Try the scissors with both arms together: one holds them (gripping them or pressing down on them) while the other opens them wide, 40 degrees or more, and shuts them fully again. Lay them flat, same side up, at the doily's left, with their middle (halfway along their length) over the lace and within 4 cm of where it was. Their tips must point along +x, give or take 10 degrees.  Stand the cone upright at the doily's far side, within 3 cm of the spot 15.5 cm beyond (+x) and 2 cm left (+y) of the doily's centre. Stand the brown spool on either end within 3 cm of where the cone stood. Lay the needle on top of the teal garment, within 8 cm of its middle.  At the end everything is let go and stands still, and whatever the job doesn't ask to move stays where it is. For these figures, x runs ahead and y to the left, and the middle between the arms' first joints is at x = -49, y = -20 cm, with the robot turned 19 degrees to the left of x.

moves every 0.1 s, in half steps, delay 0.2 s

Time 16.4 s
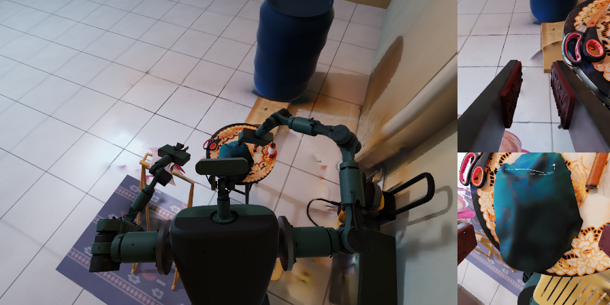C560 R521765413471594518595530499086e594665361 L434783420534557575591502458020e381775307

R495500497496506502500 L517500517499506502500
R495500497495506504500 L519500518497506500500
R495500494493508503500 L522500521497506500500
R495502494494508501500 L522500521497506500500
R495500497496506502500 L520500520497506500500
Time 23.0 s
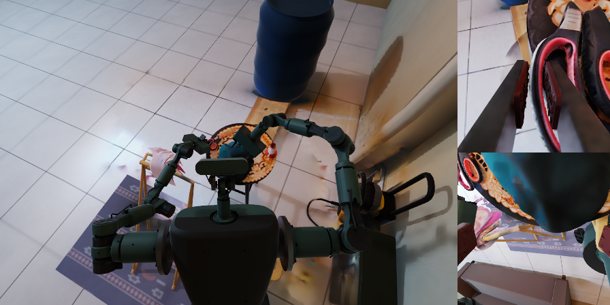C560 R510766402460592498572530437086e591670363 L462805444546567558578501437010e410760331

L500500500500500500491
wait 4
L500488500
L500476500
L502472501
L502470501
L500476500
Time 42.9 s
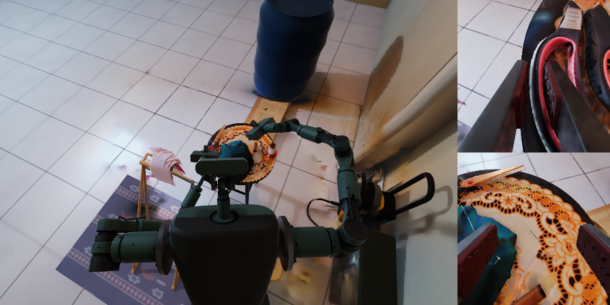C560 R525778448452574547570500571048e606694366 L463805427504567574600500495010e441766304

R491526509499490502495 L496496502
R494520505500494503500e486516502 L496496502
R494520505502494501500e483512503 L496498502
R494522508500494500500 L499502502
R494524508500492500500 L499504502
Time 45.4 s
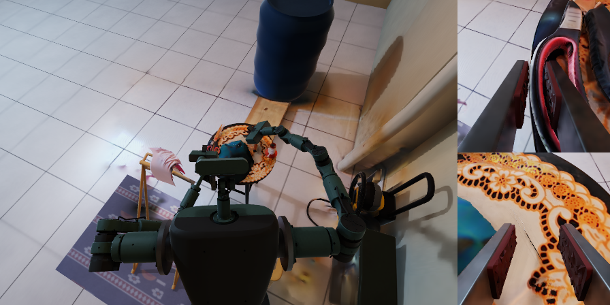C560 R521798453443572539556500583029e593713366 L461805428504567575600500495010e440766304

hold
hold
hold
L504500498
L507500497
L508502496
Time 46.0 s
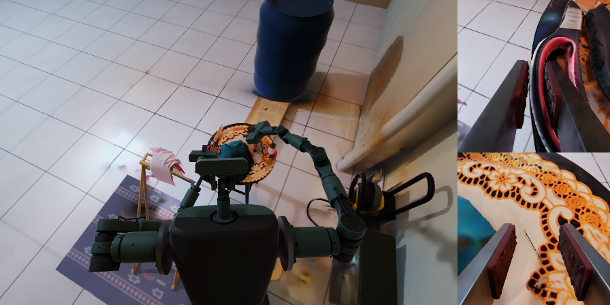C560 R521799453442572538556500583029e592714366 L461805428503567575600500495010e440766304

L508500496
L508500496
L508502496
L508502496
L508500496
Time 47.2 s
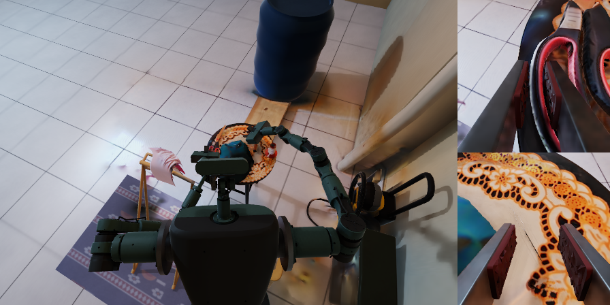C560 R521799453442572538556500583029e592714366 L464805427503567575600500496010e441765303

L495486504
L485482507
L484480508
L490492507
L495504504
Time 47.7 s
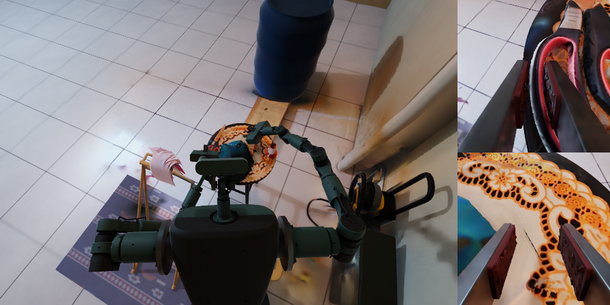C560 R521799453442572538556500583029e592714366 L463801426503567574600501495010e442765303

L496508502
L496508502
L496508502
L498508503
L496506502
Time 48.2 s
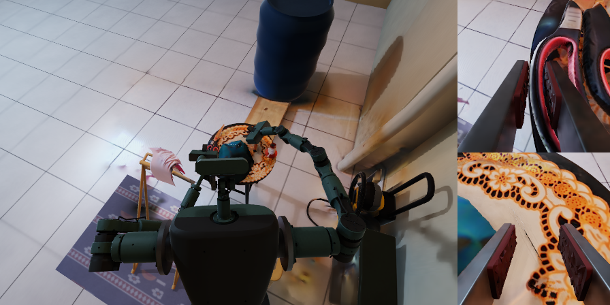C560 R521799453442572538556500583029e592714366 L461803427503567574600501495010e441765304

L497504500
L499506502
L499508502
L500508500
L502508501
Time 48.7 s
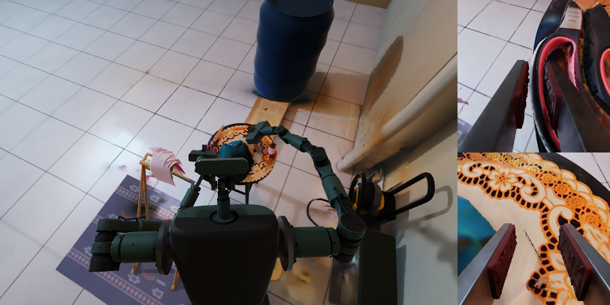C560 R521799453442572538556500583029e592714366 L461804428503567574600501495010e440766304

L499508502
L499504502
hold
hold
hold
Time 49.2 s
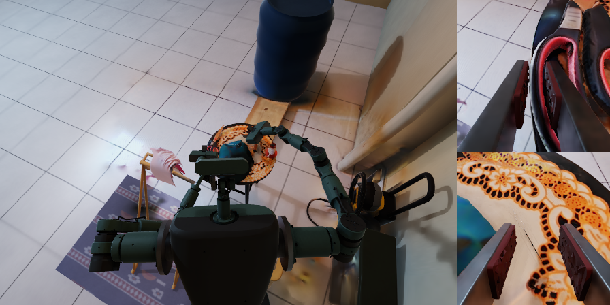C560 R521799453442572538556500583029e591715366 L461806428504567574600500495010e440766304

hold
R500506500500500500471 L500500500500498500514
R501512498501498498471 L500500500500498500511
R501516498500498500485 L500500500500500500505
R500516500
R498512499 L500488500
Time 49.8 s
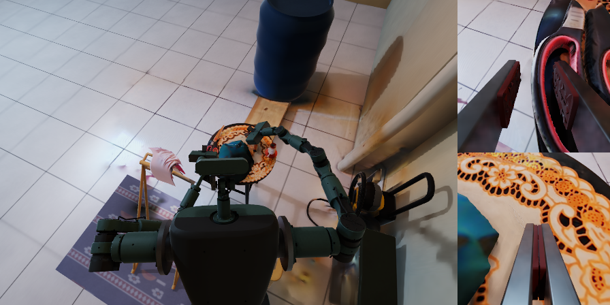C560 R521800453442572538555500584000e591716366 L461806428503567574600501496021e440766304

R498508499e486498500 L500476500
R500508500e486496500 L500470500
R501508498 L501470498
R500508500 L500476500
R500508500 L497478493501506498500
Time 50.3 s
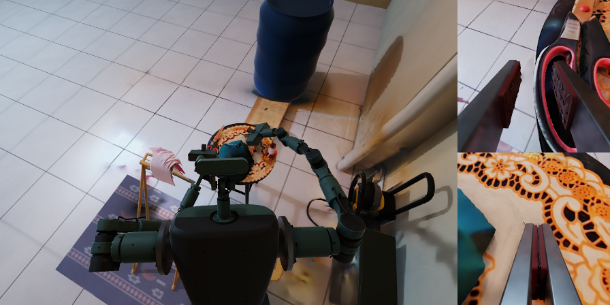C560 R521803453442572538555500584000e588717365 L460802428503567574600501496021e441765304

R500508500 L494478488501512498500
R500508500 L493478485501512498500
R500508500 L493478485503512500500
R498508499 L495484489503510500500
R498504499 L492488487500512500500
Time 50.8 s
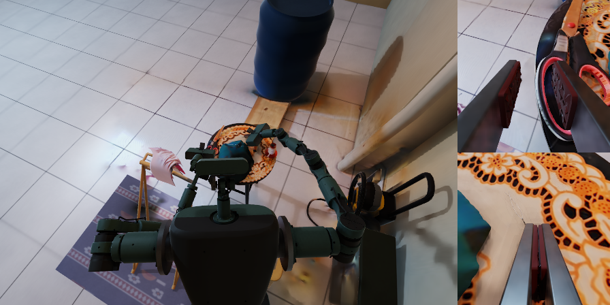C560 R521804453441572538555500583000e587719365 L459795426509566575599500488021e439767302

L488488482500518500500
L488486479501520498500
L492492484501512498500
R504502498500510500500 L493492485503514500500
R508500499500520500500 L491488481503518500500
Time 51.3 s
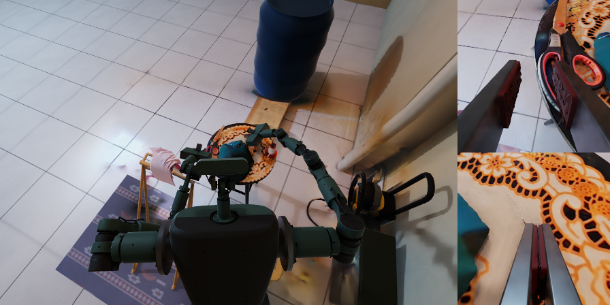C560 R520805453441571538555501583000e586719365 L457791422520565573597500474021e434771301

R510500500500522500500e524470507 L485486480501520498500
R506500499500514500500e509480504 L490490486501514498500
R507500497500516497500 L490490486501512498500
R508500499498522499500 L491488481503518500500
R508500499500524500500 L488486479503520500500
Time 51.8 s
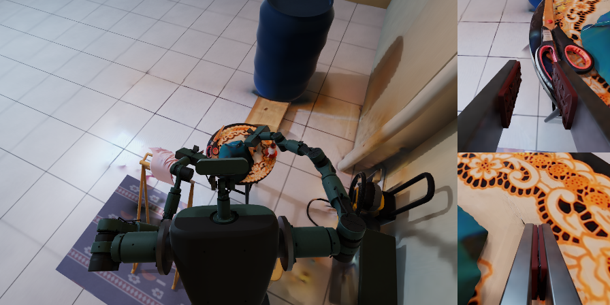C560 R521805453449571548568501573000e591714366 L455788417532564570591499459021e425774300

R506500499500516500500 L490492486500514500500
R507502497500516500500 L490490486500514500500
R508500499500522500500 L490486480503518500500
R507500497500522500500 L487486481503518500500
R507500497500516500500 L490492486501512498500
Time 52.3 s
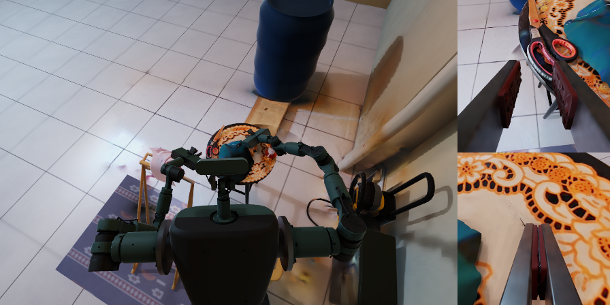C560 R523805452457571555579500561000e592712366 L452785412542563566584500446021e417776301

R501492498500506500500 L496496495
R500482500
R500480500500496500500
R499480502
R502484501
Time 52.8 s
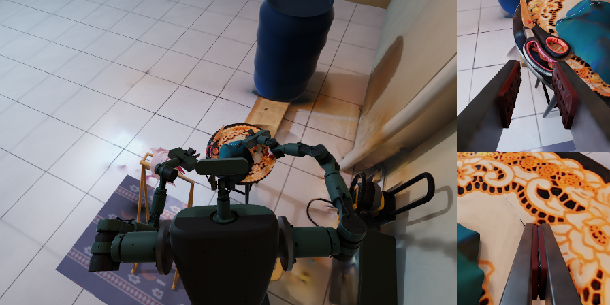C560 R524803452462572559584500554000e592709367 L451784410547562563580500440021e412777302

R499484502500488500518
R497486500500480500518
R499486502500480500510
R499492502500488500500
R499492502500488500500
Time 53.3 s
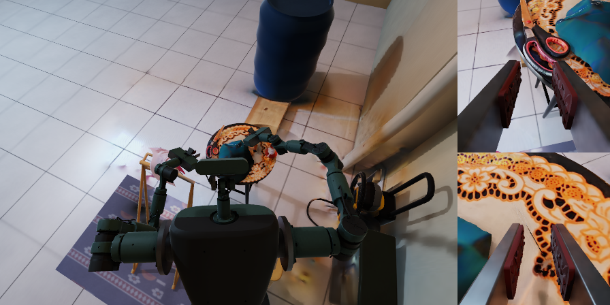C560 R524800451456572554578501562017e594706367 L451784410547562563580500440021e412777302

R497492500500482500500
R497490500500480500500
R499494502500488500500
R497494500500486500500
R497492500500478500500
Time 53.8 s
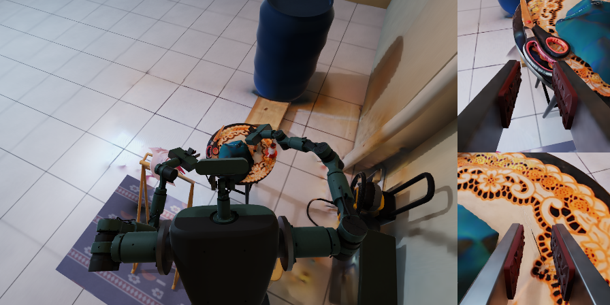C560 R523797452449572547568501573017e594706367 L451784410547562563580500440021e412777302

R497492500500478500500e498518499
R497500500500486500500e498520499
R500508500500492500500
R498508499500494500500
R497508500500492500500
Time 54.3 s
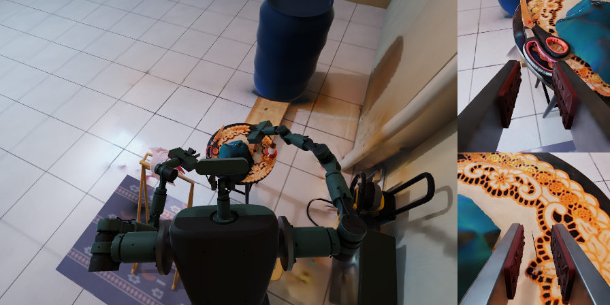C560 R523797452443572539557500582017e593709367 L451784410547562563580500440021e412777302

R497508500500492500500
R500508500
hold
hold
hold
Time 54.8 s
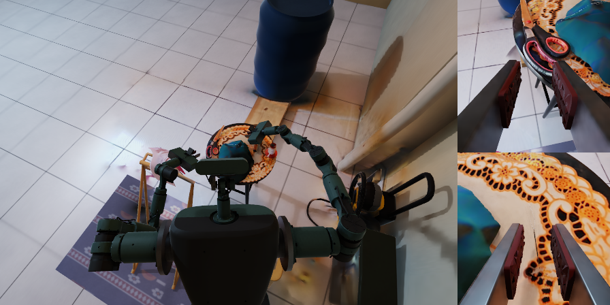C560 R523799452441572536552500585017e591713366 L451784410547562563580500440021e412777302

hold
R500504500
R500508500
R500510500
R500508500
R500508500499502502500
R500508500
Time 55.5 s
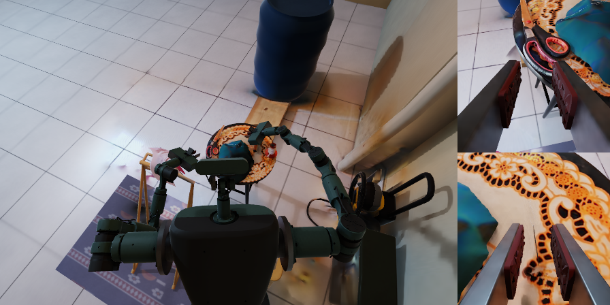C560 R523800452441572536552500585017e590714366 L451784410547562563580500440021e412777302

R500510500
R500510500
R498508499
R498508499
R500508500
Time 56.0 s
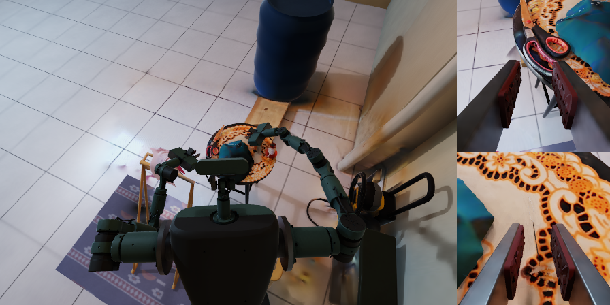C560 R523803452441572536553500585017e589716366 L451784410547562563580500440021e412777302

R500510500
R500504500
hold
hold
hold
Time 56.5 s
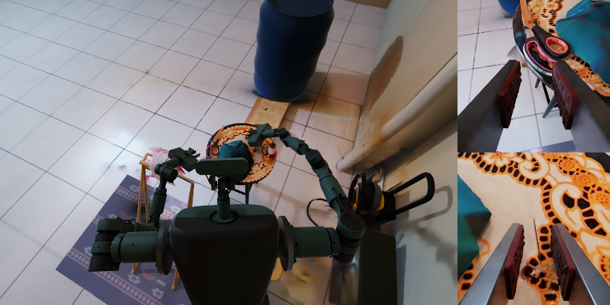C560 R523805452441572536553501585017e588718365 L451784410547562563580500440021e412777302

hold
R499504502
R500508500
R500506500
hold
R500500500501500498482
R500500500501500498482
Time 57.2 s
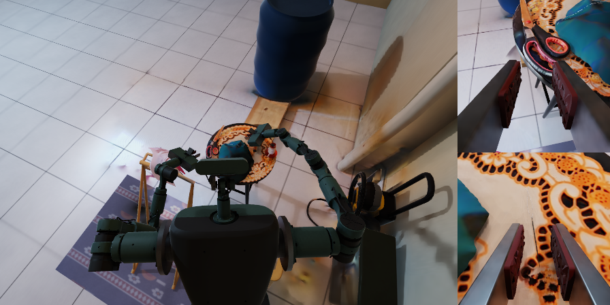C560 R523805452441572536553501585017e588719365 L451784410547562563580500440021e412777302

R498500499500500500495
hold
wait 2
R500488500
R500476500
R500470500
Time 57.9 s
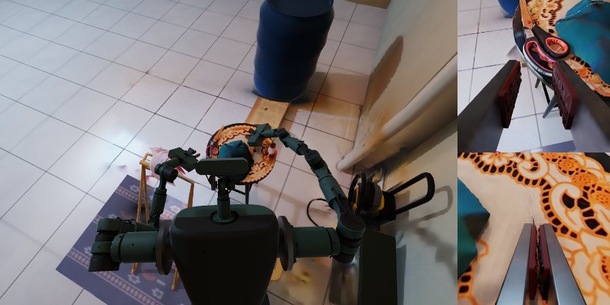C560 R522805452441572536553501585001e588718365 L451784410547562563580500440021e412777302

R502470501
R502470501
R500478500
R497482490500504500500
R494484481500506500500
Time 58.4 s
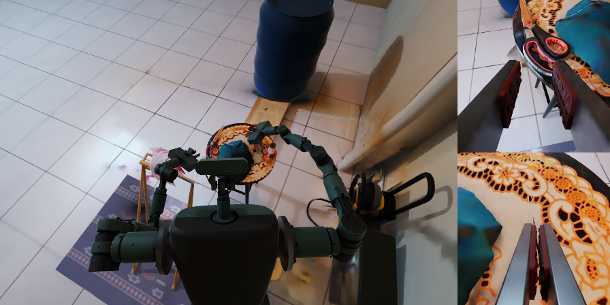C560 R522798452441572536553501585001e592711367 L451784410547562563580500440021e412777302

R495482479500506500500
R495484479500508500500
R494484478500508500500
R492484480500506500500
R494490478502508501500
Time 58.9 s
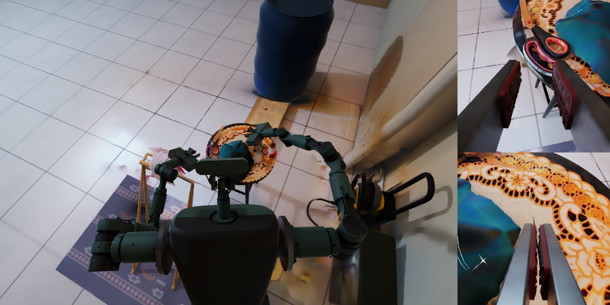C560 R521794446443572540558500581001e598704367 L451784410547562563580500440021e412777302

R493496475502508501500
R493500473500508500500
R491498474500510500500
R491500474500508500500
R491500474500508500500
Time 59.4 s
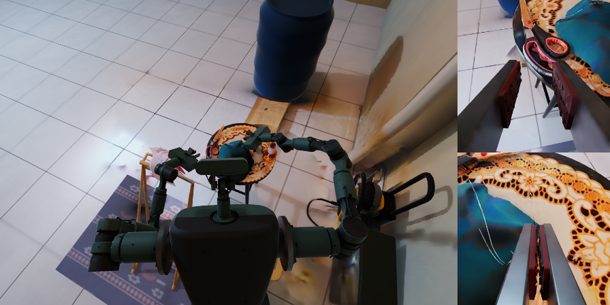C560 R519792440446572544563500577001e602700367 L451784410547562563580500440021e412777302

R491498474500510500500
R494498481500506500500
R494500481500506500500
R492500477500508500500
R490500473500508500500
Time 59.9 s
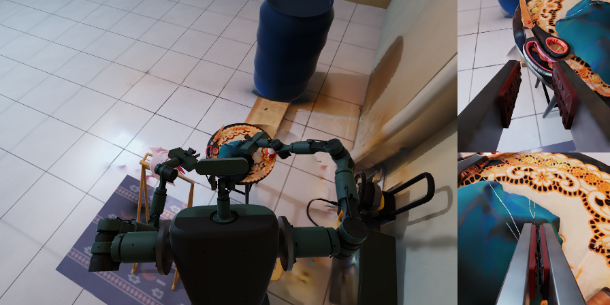C560 R517792434449572548569500573001e603699367 L451784410547562563580500440021e412777302

R491498474500508500500
R493500473500508500500
R493500473500508500500
R490500473500508500500
R492500480
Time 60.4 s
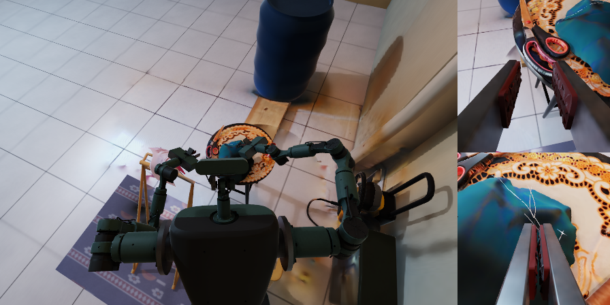C560 R515792428453572552574500567001e603698367 L451784410547562563580500440021e412777302

R494500481500506500500e489490502
R494500478500508500500e484490501
R490498476500506500500
R494500478500506500500
R492500480500506500500
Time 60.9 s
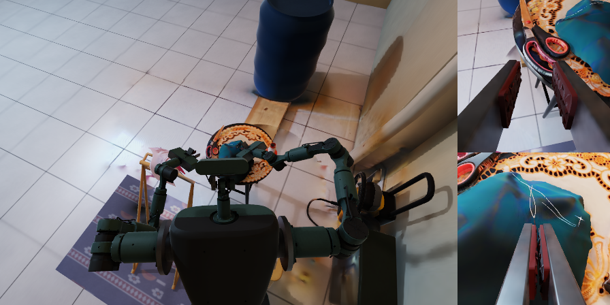C560 R513792421457572555579500562001e600697367 L451784410547562563580500440021e412777302

R493500483500506500500
R494500484500506500500
R496500485
R495500487500504500500
R497502488
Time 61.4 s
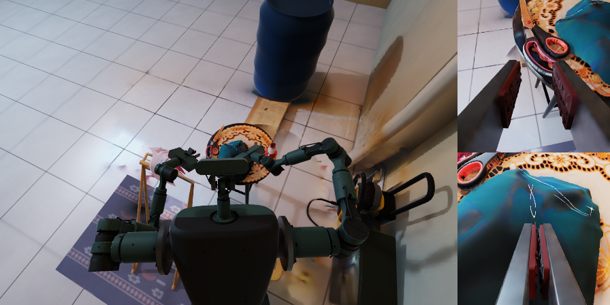C560 R511792417460571557582500558001e598697367 L451784410547562563580500440021e412777302

R495500489500504500500
R499500494
R500504497
R501508498
R500508497
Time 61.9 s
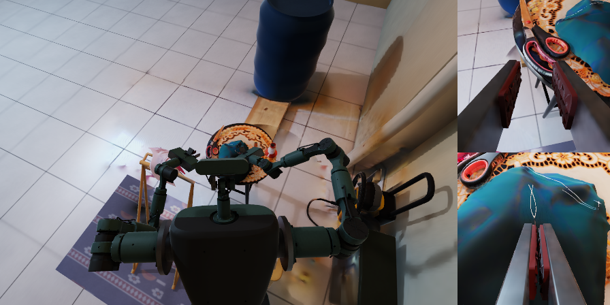C560 R510792415461571558583500556001e596698367 L451784410547562563580500440021e412777302

R500508497
R500508497
R500510497
R500508497
R500508497500502500500
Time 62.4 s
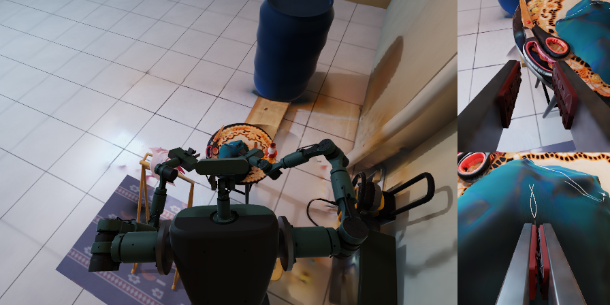C560 R510795414461572558583500555001e596699367 L451784410547562563580500440021e412777302

R500508497
R498508496
R500506497
hold
hold
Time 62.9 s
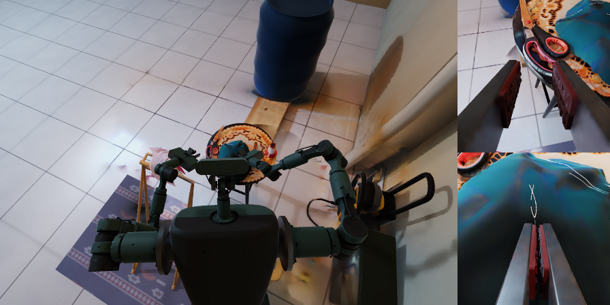C560 R510797413462572558584500555001e595701367 L451784410547562563580500440021e412777302

hold
hold
R500500500500502500520
R500500500500502500520
R500500500500500500511
hold
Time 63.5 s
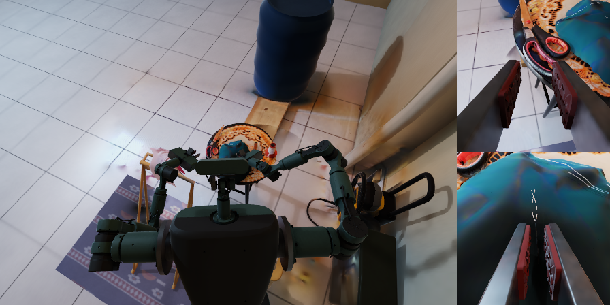C560 R510797414462571559584500554014e595702367 L451784410547562563580500440021e412777302

hold
hold
R500488500500500500540
R502476501500500500540
R503470502500500500536
R504470501500500500517
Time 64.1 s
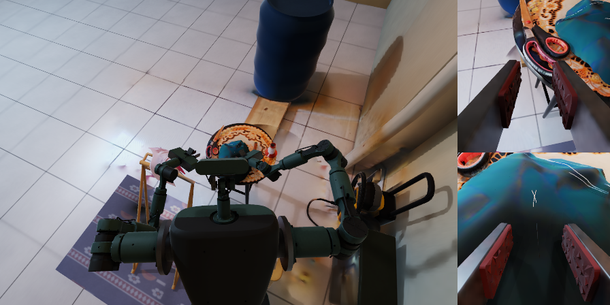C560 R510796413462572559584500555043e595701367 L451784410547562563580500440021e412777302

R503476500
R509478501502502501500
R515478503502504501500
R518476503502506501500
R516476502
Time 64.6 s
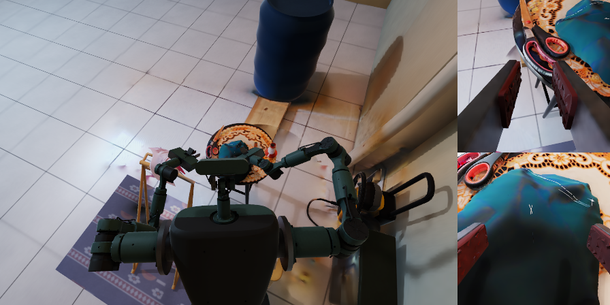C560 R512789413462571559584500554070e597695367 L451784410547562563580500440021e412777302

R519476501502504501500
R519476501503506500500
R518478503503506500500
R510484503
R516488502502502501500
